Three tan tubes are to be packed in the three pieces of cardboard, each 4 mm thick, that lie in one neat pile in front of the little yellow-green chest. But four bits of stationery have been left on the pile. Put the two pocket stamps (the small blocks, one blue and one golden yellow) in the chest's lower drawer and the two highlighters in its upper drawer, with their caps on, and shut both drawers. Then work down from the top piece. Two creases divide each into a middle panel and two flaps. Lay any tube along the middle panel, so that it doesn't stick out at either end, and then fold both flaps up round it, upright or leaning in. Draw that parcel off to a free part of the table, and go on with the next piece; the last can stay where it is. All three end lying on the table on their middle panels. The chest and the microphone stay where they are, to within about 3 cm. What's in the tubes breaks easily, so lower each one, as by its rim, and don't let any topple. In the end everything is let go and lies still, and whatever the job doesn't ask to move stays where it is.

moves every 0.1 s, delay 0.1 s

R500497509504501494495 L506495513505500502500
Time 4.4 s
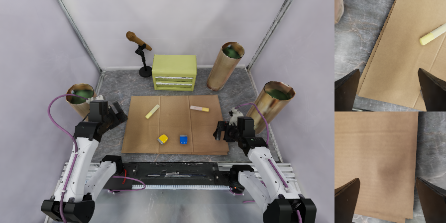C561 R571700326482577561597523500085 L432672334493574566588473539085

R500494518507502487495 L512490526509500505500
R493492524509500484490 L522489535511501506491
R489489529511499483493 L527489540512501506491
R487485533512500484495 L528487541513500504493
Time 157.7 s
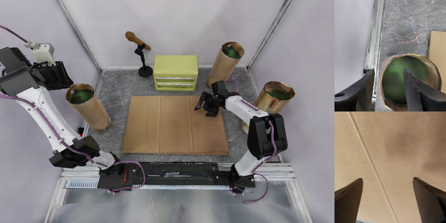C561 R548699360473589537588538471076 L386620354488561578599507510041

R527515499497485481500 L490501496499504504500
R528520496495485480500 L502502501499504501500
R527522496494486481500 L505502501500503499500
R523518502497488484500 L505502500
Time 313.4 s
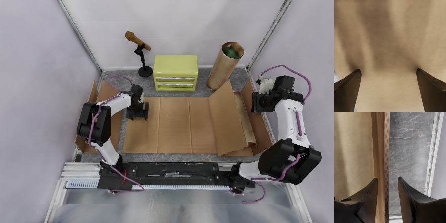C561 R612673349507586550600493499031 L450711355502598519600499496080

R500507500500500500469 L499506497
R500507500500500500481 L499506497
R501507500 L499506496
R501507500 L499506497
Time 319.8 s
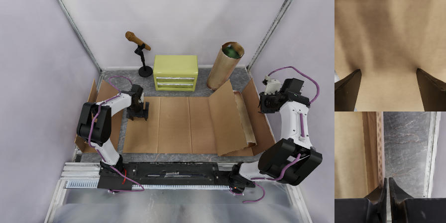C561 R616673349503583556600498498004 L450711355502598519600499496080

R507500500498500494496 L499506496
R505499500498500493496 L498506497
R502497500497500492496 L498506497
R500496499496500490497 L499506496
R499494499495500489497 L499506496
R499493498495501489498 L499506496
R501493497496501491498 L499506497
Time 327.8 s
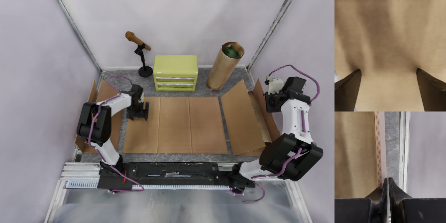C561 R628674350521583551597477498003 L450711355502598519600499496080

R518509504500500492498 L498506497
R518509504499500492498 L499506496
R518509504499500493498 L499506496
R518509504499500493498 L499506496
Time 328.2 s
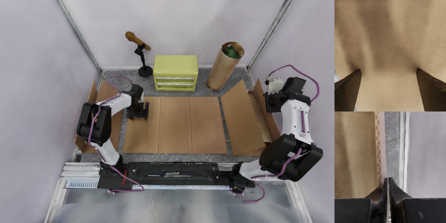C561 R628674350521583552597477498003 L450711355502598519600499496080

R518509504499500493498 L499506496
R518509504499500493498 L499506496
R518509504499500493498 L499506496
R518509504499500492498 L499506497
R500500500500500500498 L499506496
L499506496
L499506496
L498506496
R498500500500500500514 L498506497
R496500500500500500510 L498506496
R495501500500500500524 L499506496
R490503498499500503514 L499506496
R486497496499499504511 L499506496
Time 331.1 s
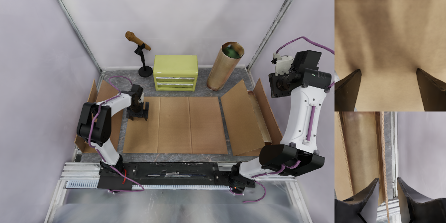C561 R620642351526580555596471496028 L450711355502598519600499496080

R488508494496499506500 L499506496
R492505496497499504500 L499506496
R495502498499499503500 L499506496
R497500500 L499506497
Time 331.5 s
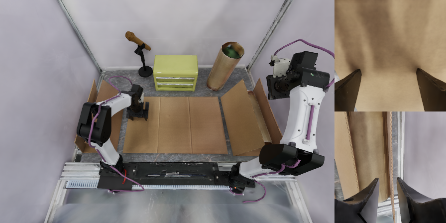C561 R617644349523583551597476496028 L450711355502598519600499496080

R499498501 L498506496
R500498502 L499506496
R501498501 L499506496
R501498501 L499506496
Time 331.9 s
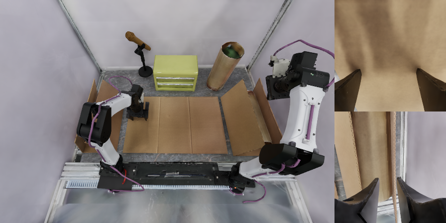C561 R617644349521583551597477497028 L450711355502598519600499496080

R502498501 L498506497
R502498501 L498506496
R502498501 L499506496
R502498501 L499506496
R502498501 L499506496
R500492514505500500500 L499506496
R498486527510501501500 L499506496
R495481539514501502508 L499506496
R490481546516502503508 L498506496
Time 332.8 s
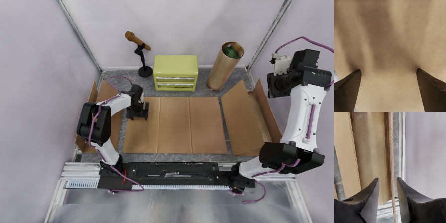C561 R617640354522580557597477495030 L450711355502598519600499496080

R489484544515502504505 L498506496
R489482545516503505505 L499506496
R490480545517503505505 L499506496
R491480544516503505500 L499506496
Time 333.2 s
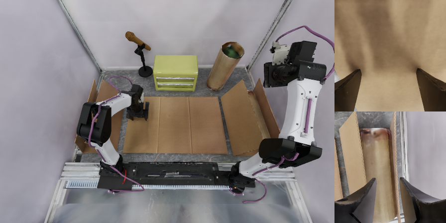C561 R614635366520571567598481491039 L450711355502598519600499496080

R490480545516503505500 L499506496
R490479546517504506500 L499506496
R490481544516504505500 L499506496
R490480545517504505505 L498506497
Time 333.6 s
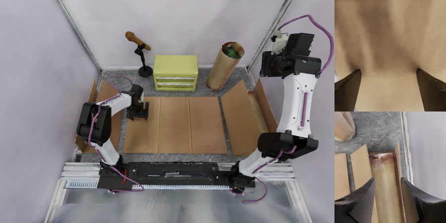C561 R611629379519562576598486487039 L450711355502598519600499496080

R491478546518504505505 L498506496
R492477545518504505500 L499506496
R492477547518504505500 L499506496
R492477548518504504500 L499506496
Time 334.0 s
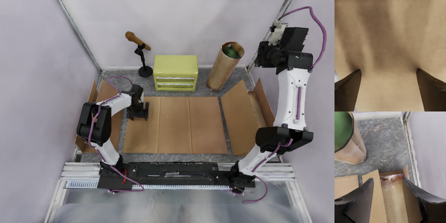C561 R607624391517551584599494484044 L450711355502598519600499496080

R492479546518505504500 L499506496
R492484543516505504500 L499506496
R494488538514505504500 L499506496
R495489534513505503500 L498506496
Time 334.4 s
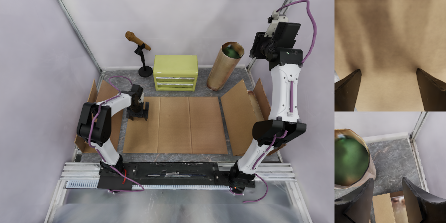C561 R603621403516540590599500483044 L450711355502598519600499496080

R497491529511505503500 L498506497
R498492522509505502500 L499506496
R498492519508504502500 L499506496
R499494516507504501500 L499506496
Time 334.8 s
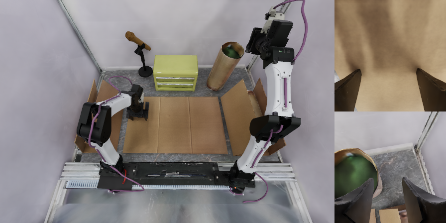C561 R601620410516534593598504482044 L450711355502598519600499496080

R499495515506504501500 L499506496
R499497514505504501500 L499506496
R498498514505503501500 L499506497
R499498514505503501500 L498506496
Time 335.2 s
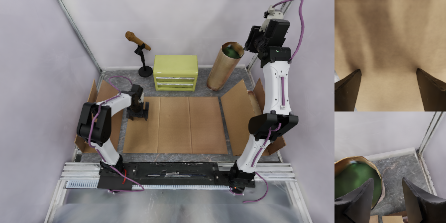C561 R600620413516531594598505481044 L450711355502598519600499496080

R499498512504503501500 L498506497
R500498509503503501500 L499506496
R501498507503503501500 L499506496
R501498504502503500500 L499506496
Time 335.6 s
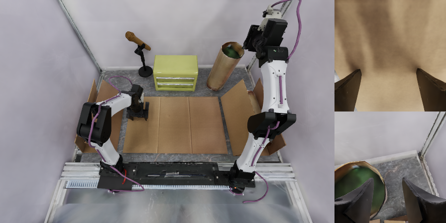C561 R600620415516530594598507481044 L450711355502598519600499496080

R502498503502503500500 L499506496
R502498503502503500500 L499506496
R501499503502503500500 L499506496
R501500503 L498506496
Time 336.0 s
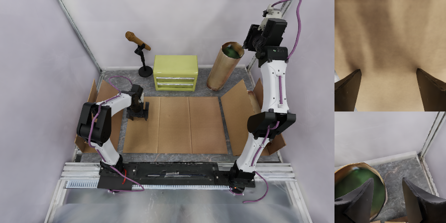C561 R600619416518528594598507480044 L450711355502598519600499496080

R501502502 L498506496
R501504501 L499506496
R501506501 L499506496
R500506500 L499506496
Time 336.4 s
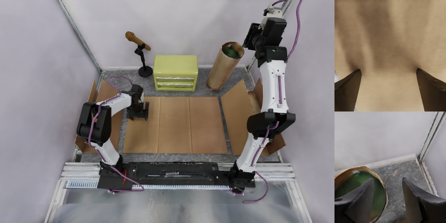C561 R600618416519526595597507478044 L450711355502598519600499496080

R500506500 L499506496
R500506500 L499506496
R500506500 L499506496
R500504500 L498506496
R500503500 L498506496
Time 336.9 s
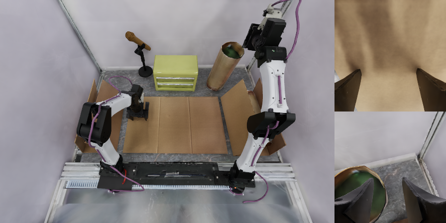C561 R600619416519528594597507478044 L450711355502598519600499496080

L498505497
L499506496
L499506496
R498504500499499500500 L499506496
R496508500497499501500 L499506496
R494516501495499501500 L499506496
R492521502493499502500 L499506496
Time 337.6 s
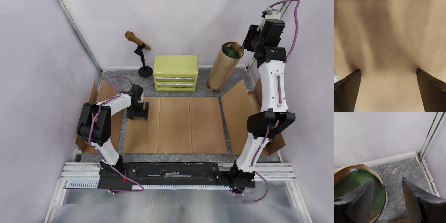C561 R600621417519529594597507478044 L450711355502598519600499496080

R492527503491499502500 L499506496
R494532504490499503500 L498506496
R496530503490499502500 L498506496
R498523502492499502500 L498506496
